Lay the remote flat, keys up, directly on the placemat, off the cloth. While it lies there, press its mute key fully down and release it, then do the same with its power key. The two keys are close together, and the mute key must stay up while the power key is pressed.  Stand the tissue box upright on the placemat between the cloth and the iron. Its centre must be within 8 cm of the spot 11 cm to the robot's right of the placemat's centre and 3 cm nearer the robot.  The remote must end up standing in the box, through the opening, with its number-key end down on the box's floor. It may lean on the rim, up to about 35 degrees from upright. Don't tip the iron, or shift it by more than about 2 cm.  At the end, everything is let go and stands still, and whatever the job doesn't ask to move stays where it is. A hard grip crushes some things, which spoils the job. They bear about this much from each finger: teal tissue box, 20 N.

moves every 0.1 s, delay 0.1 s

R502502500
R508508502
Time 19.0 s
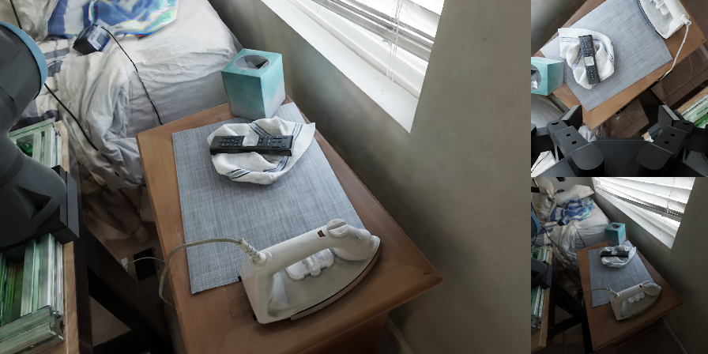C548 R460533367497600499470498405085

R516517504
R523528507500499499500
R528538509
R531547512500498499500
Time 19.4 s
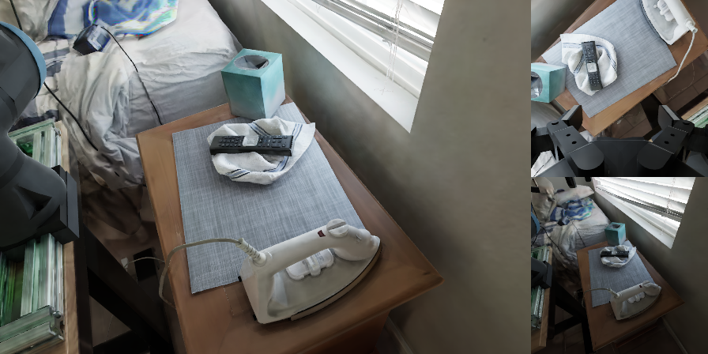C548 R467539369499600499471498404085

R533556514500498499500
R531563517500497499500
R528569519500497499500
R522573520500497499500
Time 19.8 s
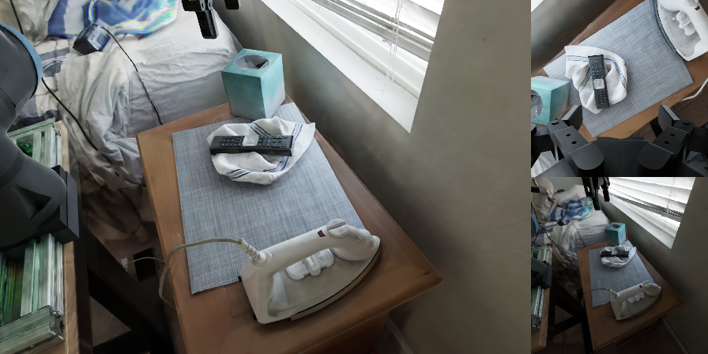C548 R479558374501600499473499404085

R517576521500498499500
R509577521500498499500
R503576521499498499500
R495574519499497498500
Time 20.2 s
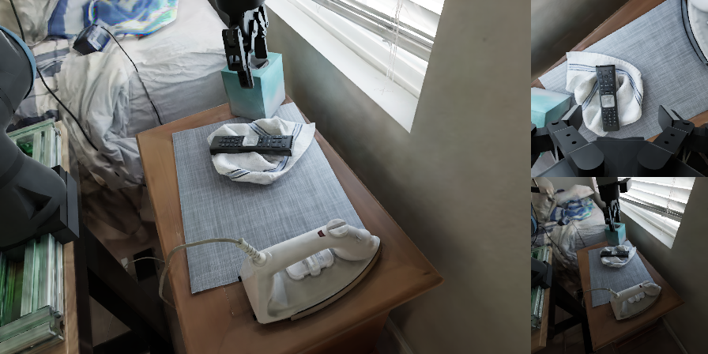C548 R486584382504600499476500403085

R490569518500497498500
R485564515
R482557514500498500500
R480549511500498500500
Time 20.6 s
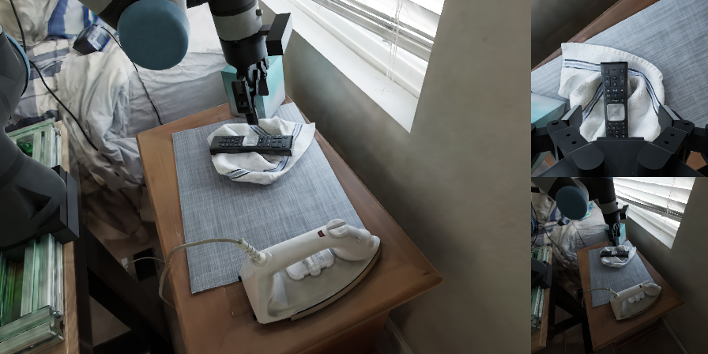C548 R484607388507600499479501402085

R479541509
R481533506500499499500
R484524505
R489516502
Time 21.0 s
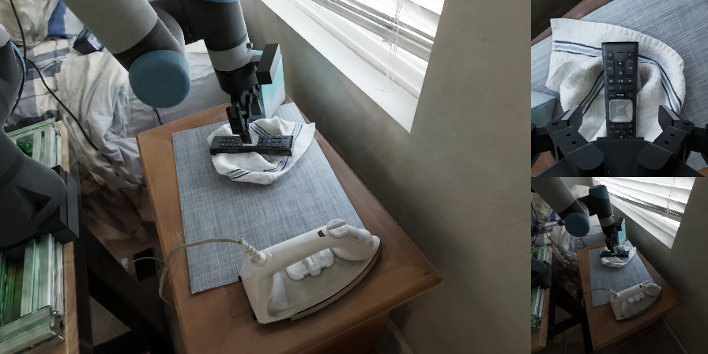C548 R478621392509600500481501402085

R493508500
R495504499
R496502499
R496502499
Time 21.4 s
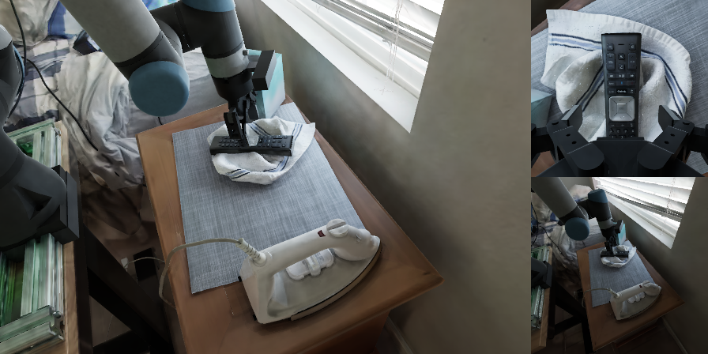C548 R477623392509600500481501402085

R497501499
R498501500
hold
hold
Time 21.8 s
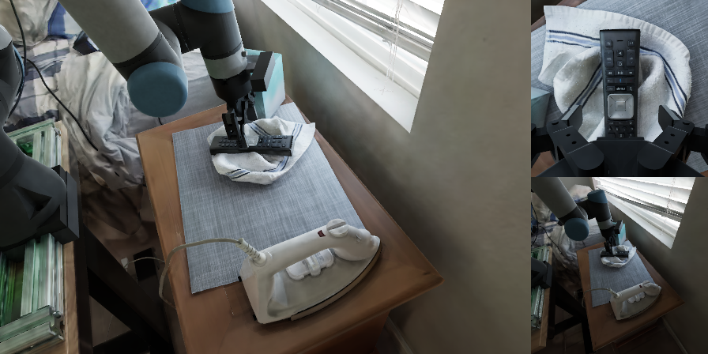C548 R476624392509600499481501402085

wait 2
R500504500500500501470
R499509500500499501470
R499512500500499502472
R499513500500499502488
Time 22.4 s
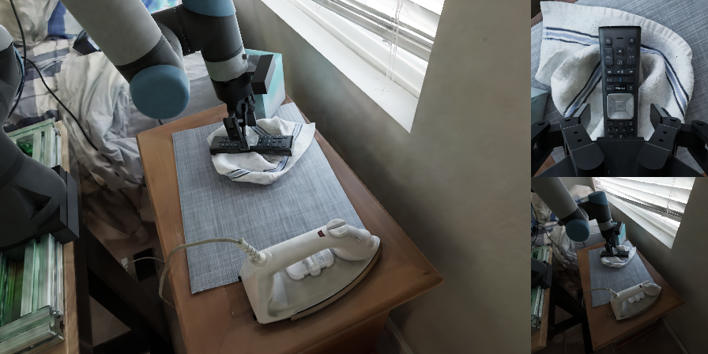C548 R475626392507600499482501402061

R500511500
R500510500
R501507501
R501507501
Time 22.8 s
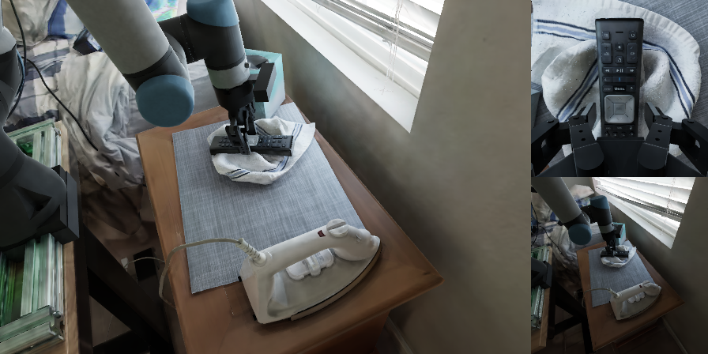C548 R475629392506600499482500402055

R501503501
hold
R501498500500500500460
R501498500500500500460
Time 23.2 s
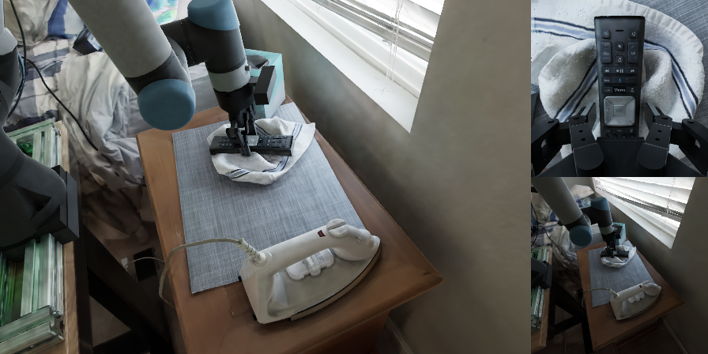C548 R475631392506600499482500402054

R502497500500500500460
R502497501500500500460
R502496501500500499460
R502495501500500499460
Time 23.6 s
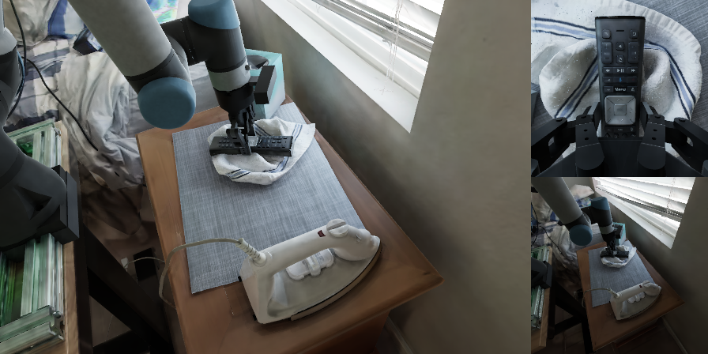C548 R475630392505600499482500402044

R502490500
R502485500
R502481501
R502481501
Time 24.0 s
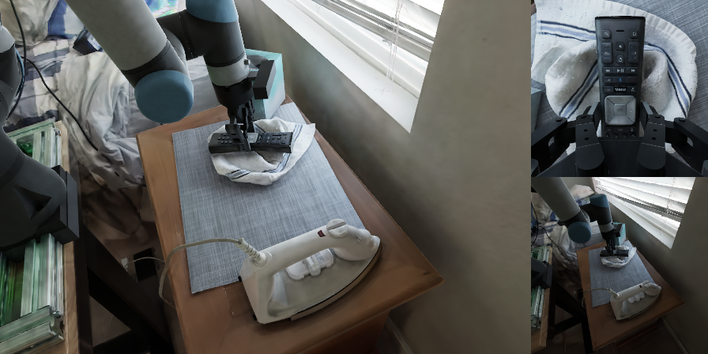C548 R475627392506600499482499402044

R502481500
R502482500
R502483500
R502489501
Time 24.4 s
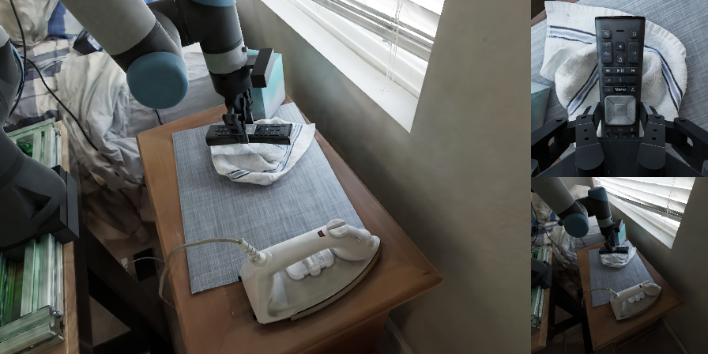C548 R475621392505600498482499402044

R502494501
R502498501
R502498500
R502498500
R502498500
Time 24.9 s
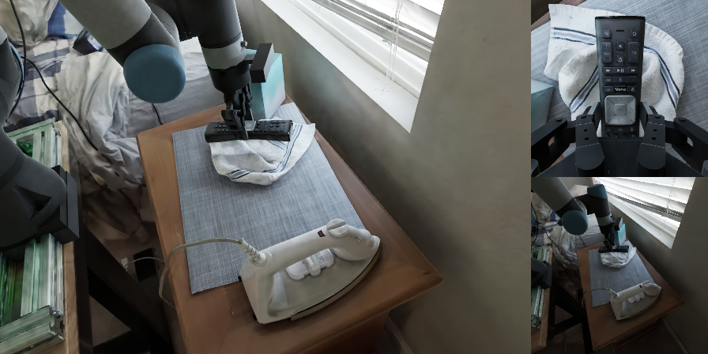C548 R475619392506600499482500402044

hold
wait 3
R497500497500493500490
R493500493500486501490
R490500491500481501490
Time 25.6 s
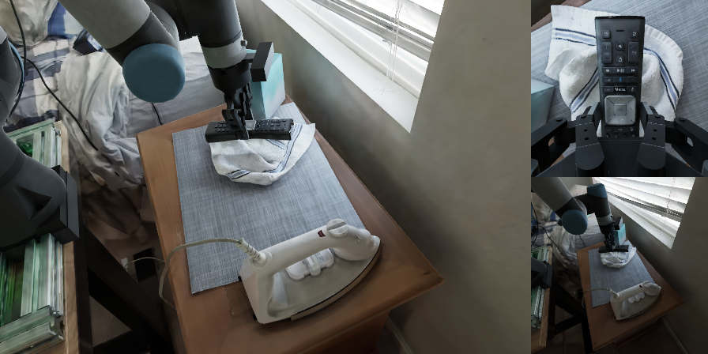C548 R475619391506600499487500401044

R489500491500481501490
R489501491499481501490
R489501490499481501490
R489501490499481501490
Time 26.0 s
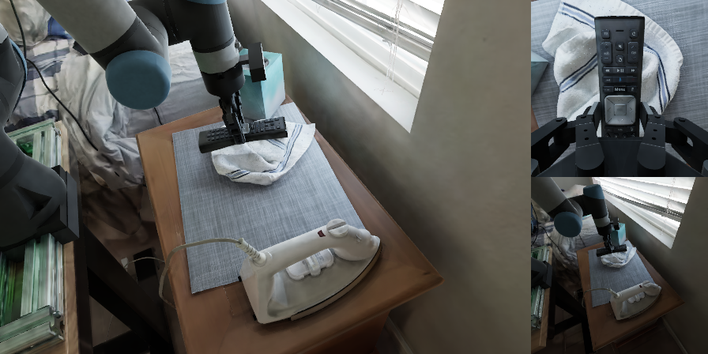C548 R471619388505600500511499401044

R488500490500481501490
R488500491500481501490
R488501491500481501490
R489501491499481500490
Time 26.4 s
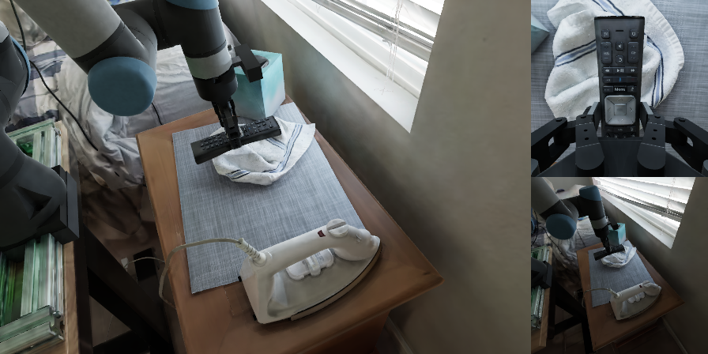C548 R468619384504600500534499406044

R488501490499481500490
R488500490499481501490
R488501490500481501490
R489501491500481501490
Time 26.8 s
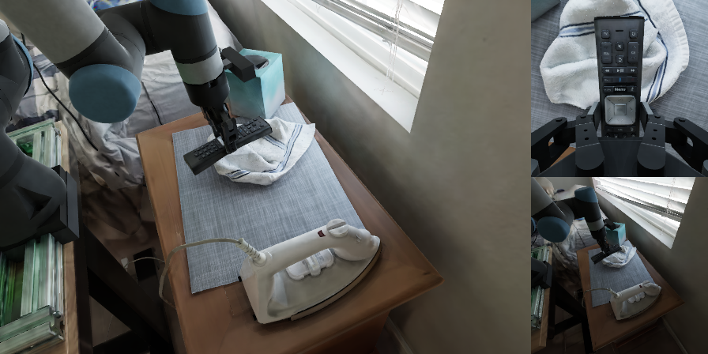C548 R464619381504600500555498417044

R489501491500481501490
R488500491499480501490
R488500490499480501490
R488501490499481501490
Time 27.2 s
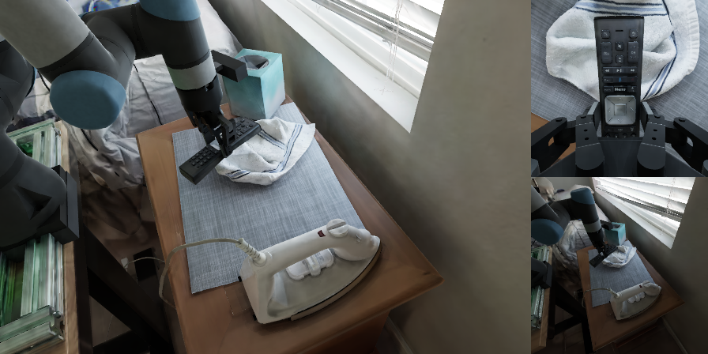C548 R461619378503600500574498433044

R489501490499481501490
R488501491499481501490
R488500491499481501490
R488501490500481501490
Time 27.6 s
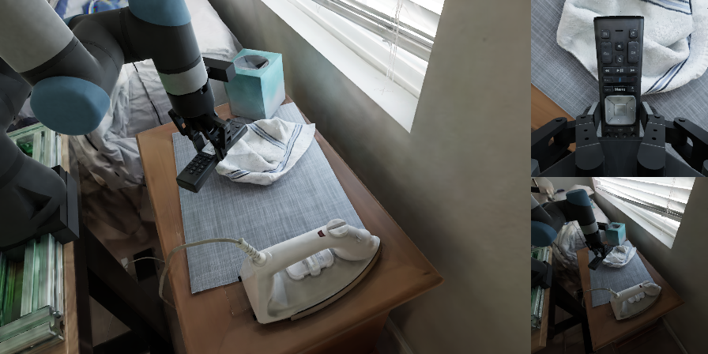C548 R457619374502600500588498453044

R488501490500481501490
R488501490500481501490
R488500491499481501490
R488501490499481501490
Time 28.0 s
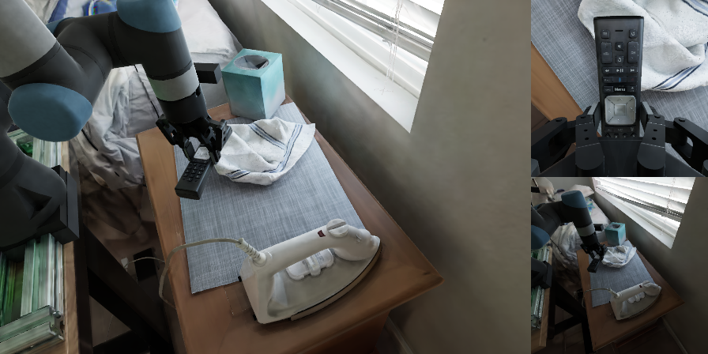C548 R454619371501600500597499475044

R488502490499481501490
R489503490499481501490
R489503491499481501490
R489505491499482501490
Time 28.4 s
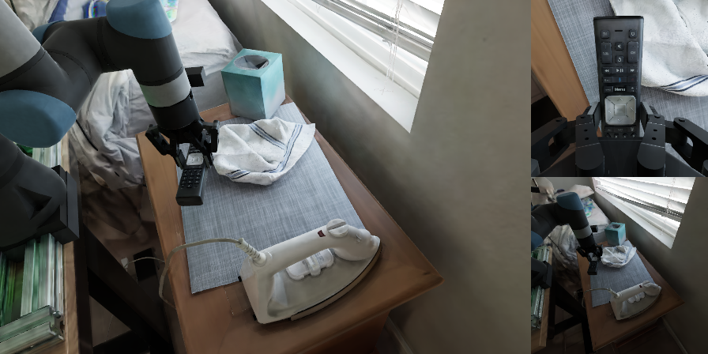C548 R450619367501600499600499499044

R489507491500483501490
R490509492500485501490
R490510494500487501490
R492514496499491501490
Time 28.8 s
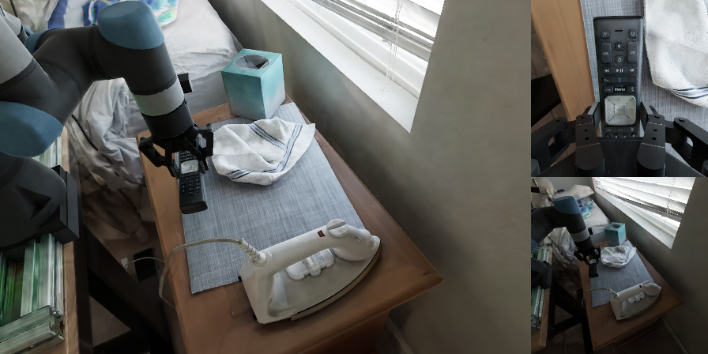C548 R447621364501600499598499519044

R494517498500495501490
R496518499500497501490
R496513499
R496512500
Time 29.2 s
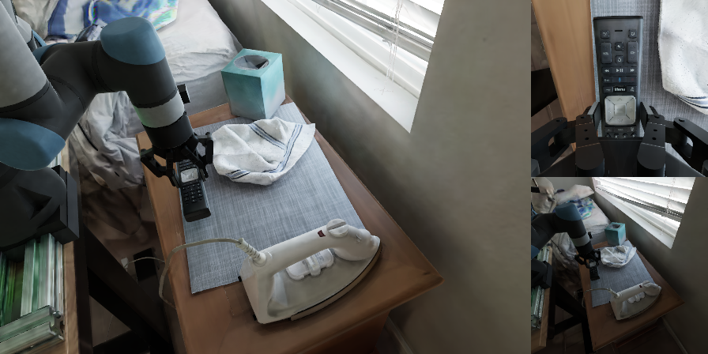C548 R447626364501600498597500526044

R497512500
R497514500
R497513500
R497511500
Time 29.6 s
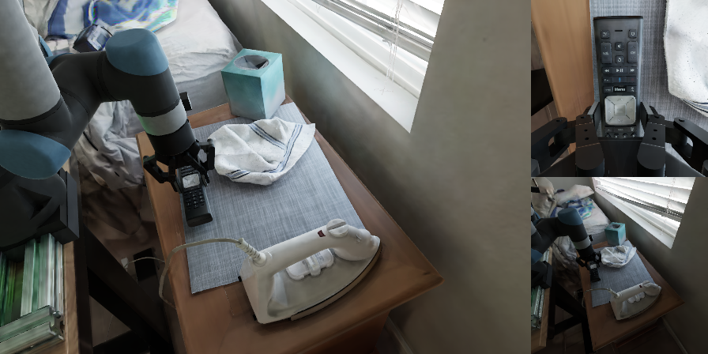C548 R446630363501600498596500526044

R498509501
R499505500
R499503500
R498501500500500500514
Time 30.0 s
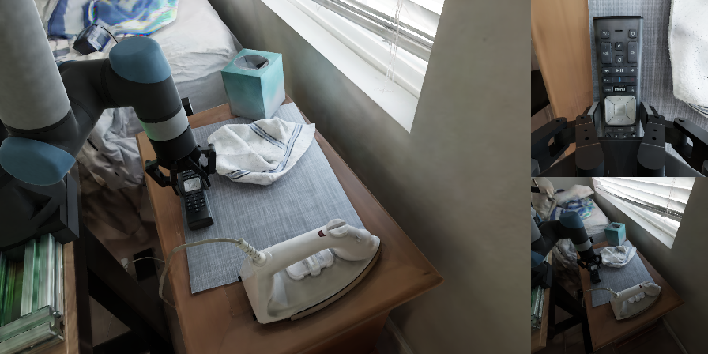C548 R446633363500600498596500526044

R498501501500500500514
R498501501500500500514
R498501500500500501508
hold
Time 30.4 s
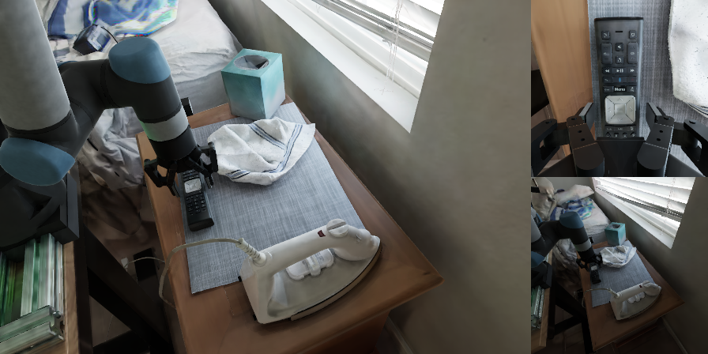C548 R446633363501600498596500526058

hold
hold
hold
hold
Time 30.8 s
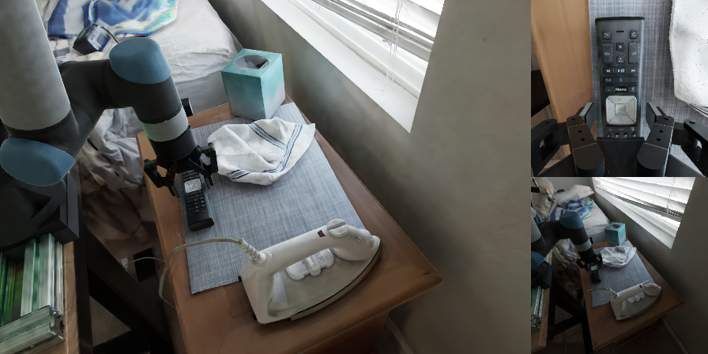C548 R446633363500600498596500526058

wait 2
R499496500
R499491501
R500488502
R500487503
R499489505
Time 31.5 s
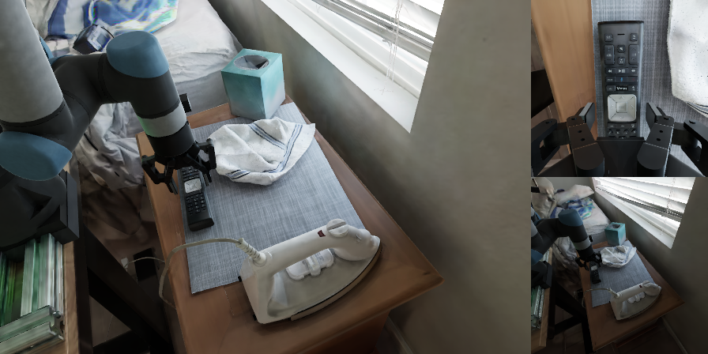C548 R445631364500600498596501526058

R499489507
R498490508
R499490508
R500493505
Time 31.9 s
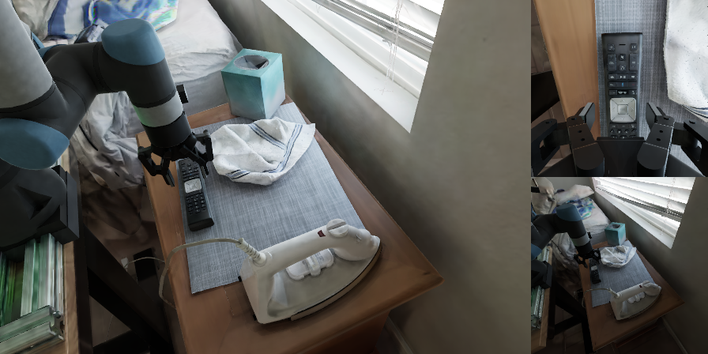C548 R444627366500600498596501526058

R501497503
R502499500
R502500500
R502499500
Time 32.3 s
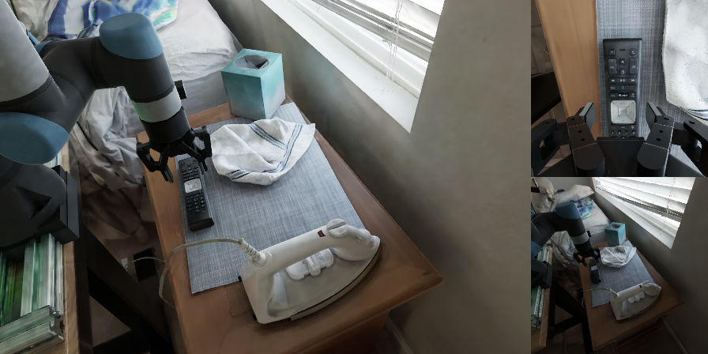C548 R444626367500600498596501526058

R502499500
hold
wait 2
R497500503495500500500
R493500506491501501500
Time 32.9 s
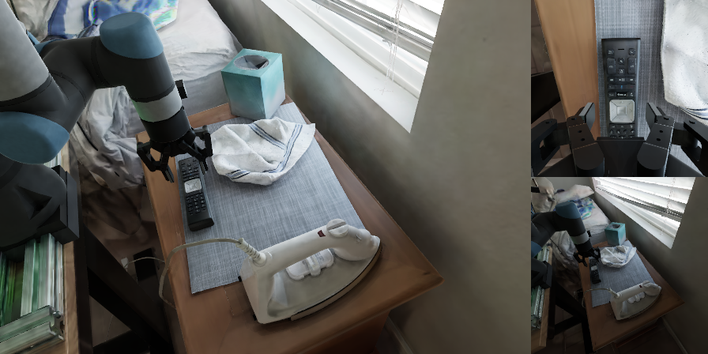C548 R445626367500600498596501526058

R490500508487501501500
R491500508488501501500
R491500508488501501500
R491500508488501501500
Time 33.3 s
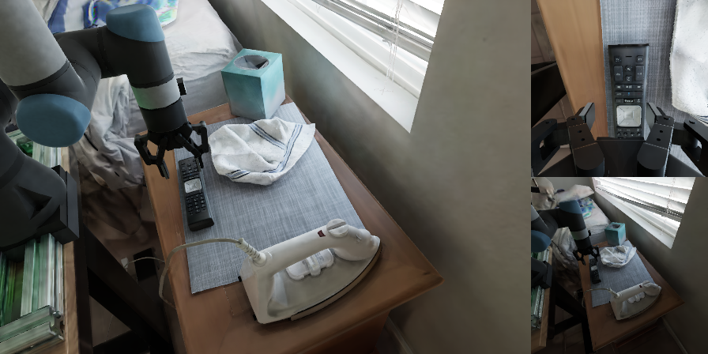C548 R441626370499599484597505525058

R490500508487501502500
R490499508488501501500
R493500506492501501500
R494500505493500501500
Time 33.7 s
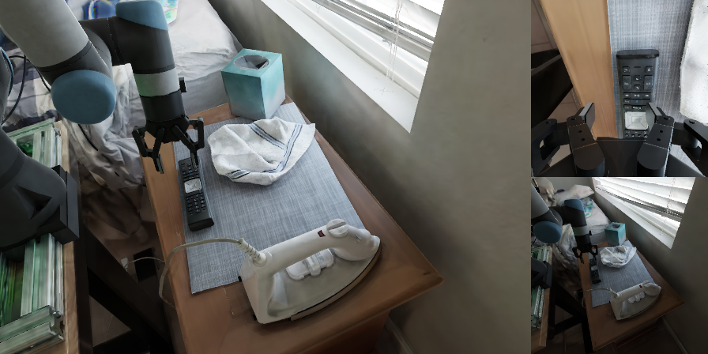C548 R438625372497595469597510522058

R494500505493500501500
R493500505492500501500
R493500505493501501500
R494501504493501501500
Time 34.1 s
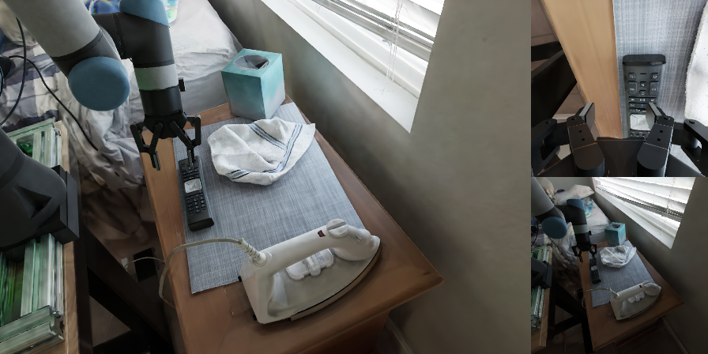C548 R436625374496592461597513521058

R495500505493501501500
R495501503494500501500
R496501503495500501500
R495503502496500501500
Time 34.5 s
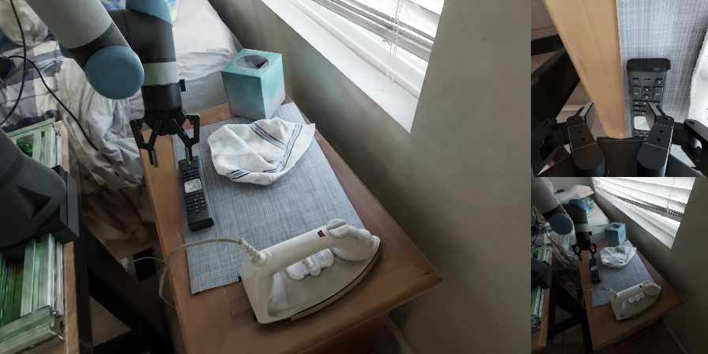C548 R435625376495589454597516519058

R496503503496500501500
R496503502496500501500
R497502502497500500500
R497502501497501500500
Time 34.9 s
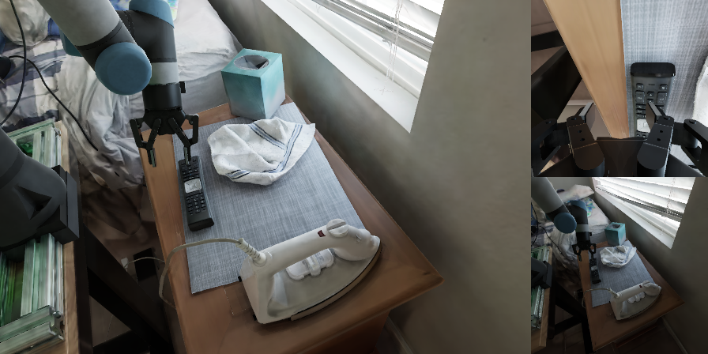C548 R433626377494586450597517518058

R498501501
R499502500
R499503500
R499504500
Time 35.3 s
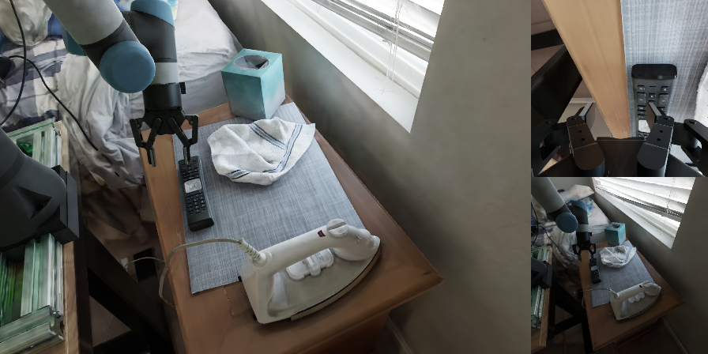C548 R433626377494585448597517517058

R499503500
R499503500
R499503500
R499504500
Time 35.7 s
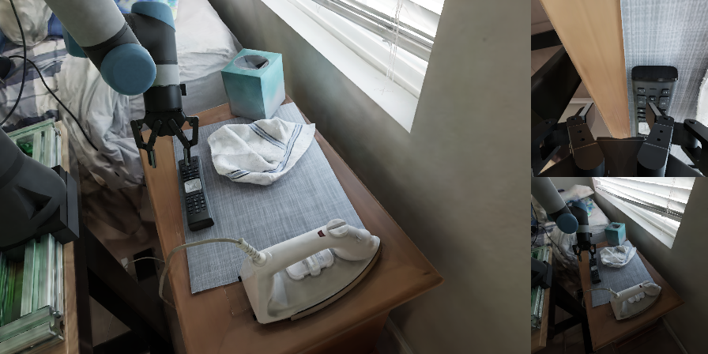C548 R433627377494585448597517517058

R500503500
R500503500
R499503500
R499502500
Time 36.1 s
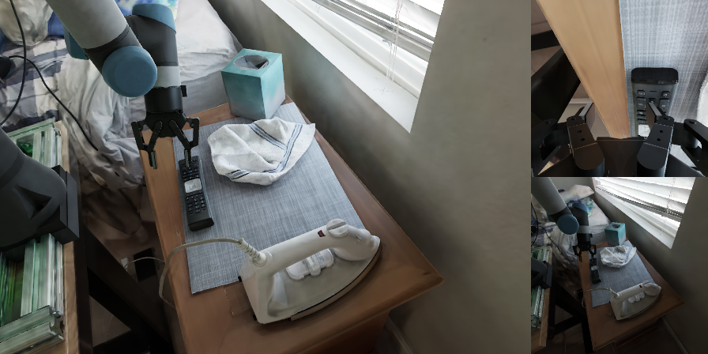C548 R433628377494585448597517517058

hold
hold
hold
R499497500
R500493501
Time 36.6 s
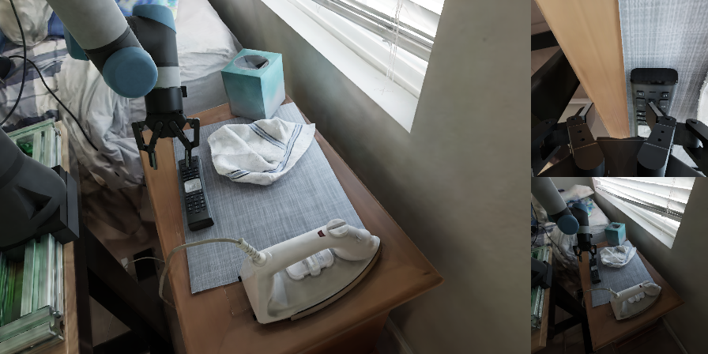C548 R433629377494585448597517517058

R501493503
R502496505
R503499506
R503499505
